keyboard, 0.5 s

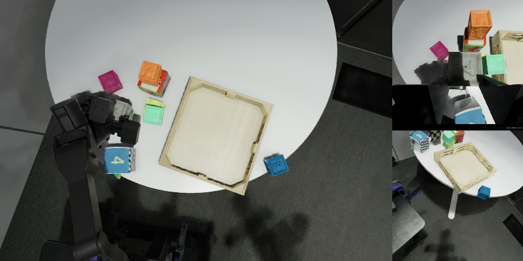R -229 795 127, 15 84 51, 96 -1 -28, 44. Camera 942, 0 99 11, 100 0 0

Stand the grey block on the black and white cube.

> a22 f10 s1 q2 x11
